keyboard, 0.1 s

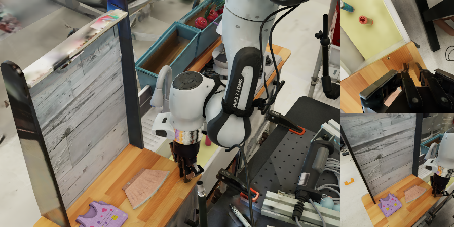R 44 1032 863, 0 100 0, 50 0 -87, 22. Camera 1050, 0 68 74, 100 0 0

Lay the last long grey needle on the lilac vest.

> f1
